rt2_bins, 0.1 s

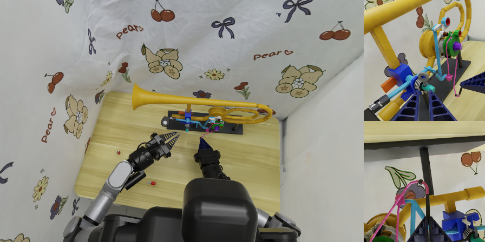R 457 -24 119, 90 25 -34, -23 97 12, 4. L 437 94 220, 68 -73 -9, -72 -64 -26, 13. Camera 20 56 1292, 41 2 -91, 7 -100 1

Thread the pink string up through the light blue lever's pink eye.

0 127 133 130 118 120 135 255 128 128 128 128 128 128 223
